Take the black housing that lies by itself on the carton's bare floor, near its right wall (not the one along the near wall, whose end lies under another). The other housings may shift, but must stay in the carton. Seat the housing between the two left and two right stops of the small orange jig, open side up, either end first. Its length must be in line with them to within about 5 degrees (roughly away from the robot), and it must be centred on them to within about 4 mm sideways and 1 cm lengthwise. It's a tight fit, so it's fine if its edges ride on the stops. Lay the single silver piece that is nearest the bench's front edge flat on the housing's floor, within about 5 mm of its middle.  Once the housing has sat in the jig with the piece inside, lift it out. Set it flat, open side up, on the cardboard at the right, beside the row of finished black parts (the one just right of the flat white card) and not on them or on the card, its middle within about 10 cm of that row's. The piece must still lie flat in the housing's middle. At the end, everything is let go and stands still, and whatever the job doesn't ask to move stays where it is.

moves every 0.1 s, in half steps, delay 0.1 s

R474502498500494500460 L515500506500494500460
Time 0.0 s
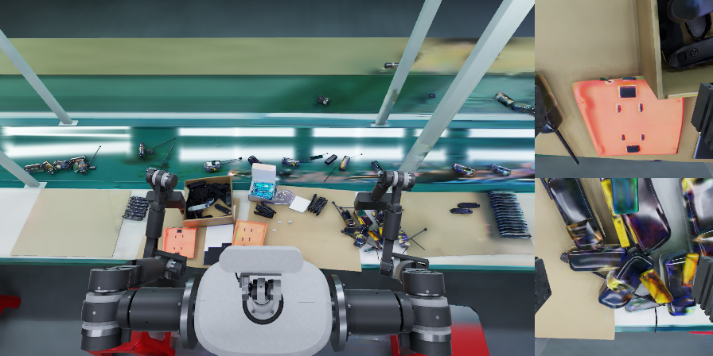C556 R609807400500600500600500496080e615789334 L390807406500600500600500496080e388789340

R450498500502488499460 L533502509498488501460
R413498500502474499466 L553504517497478499473
R392500498502464499485 L564504521499470498491
R378500499500454500492 L570502523499462498500
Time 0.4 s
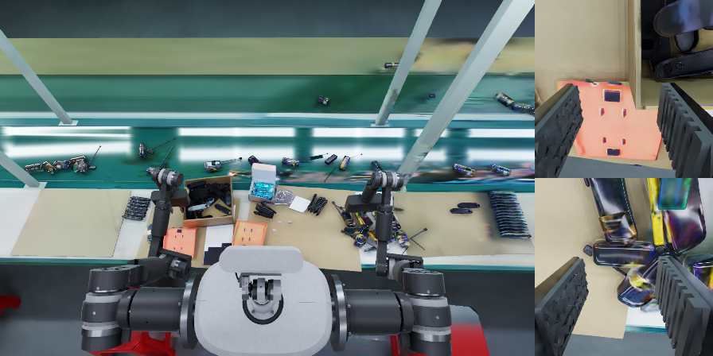C556 R593808398501600499599500513034e609789334 L397808409499600500599501514039e396788342

R371500498500446500500e469488519 L574502523499458498500
R369500499503440501500e472484524 L574502523499456498500
R374500499502438499500 L571502520499456498500
R371500498502438499500 L568502520499456498500e543484512
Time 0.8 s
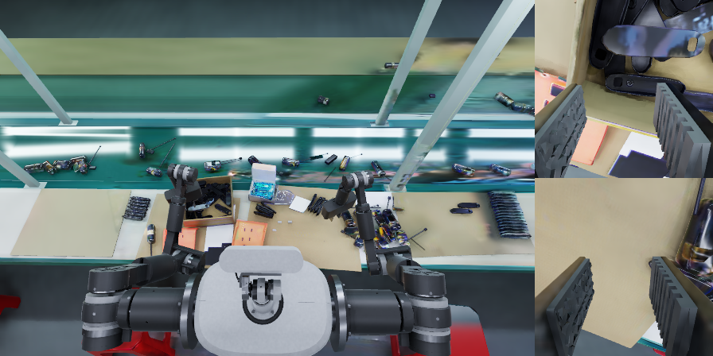C556 R569809397500600499587500549032e602787337 L409808414499600500590501543037e408786344

R368500497502436499500 L568502520498456497500e531484515
R368500497500438500500 L564502521497458499500
R369498499500440500500 L569502521497458499500
R368498497503446501500 L572500522499460498500e536478515
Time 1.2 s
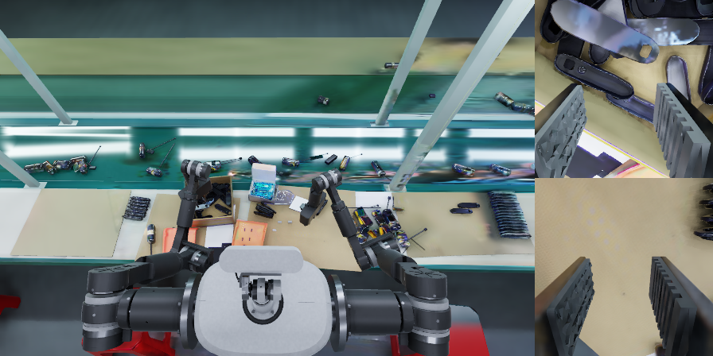C556 R538811395500600499551501586031e589782342 L423809420500600500566500575037e417782347

R368498497503450501500 L572500522499464498500e520480516
R384504498500460500500 L553508517498474501500
R399508499500470500500 L545514512498482501500
R427528500502484499500 L533526507498490501500e491500505
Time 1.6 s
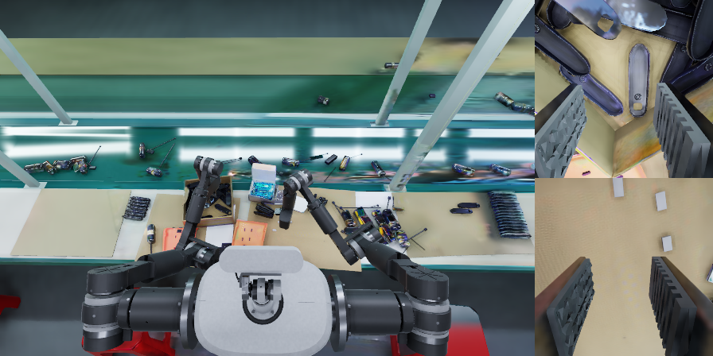C556 R514813393500600498522502597031e577777346 L434811424500600501547499588037e421779349

R451544502e480492502 L524534503497496499500e471508505
R478550501e501498502 L503536501
R497548504 L501534497
R503526505 L502520495e478508501
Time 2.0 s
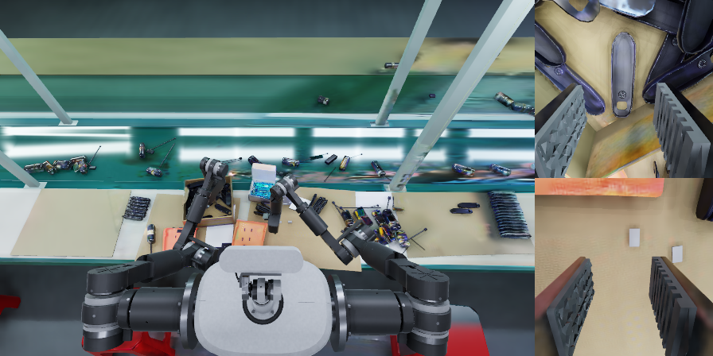C556 R506822393499600500519500598031e572776346 L438816426501600501545498589037e419779350

R505506504 L502508495e480504504
R504498507 L496502497
R505498509 L503502496
R503498505 L503502496
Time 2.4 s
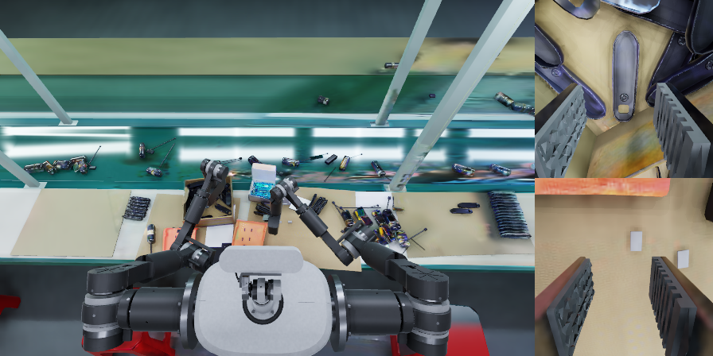C556 R506823393500600499520501598031e573776345 L438817425501600501546499589037e417780350

L503500496
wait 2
R499516510 L502520503500502500500
R495530516500498500500 L501538506500506500500
R496536514 L499544503e463508502
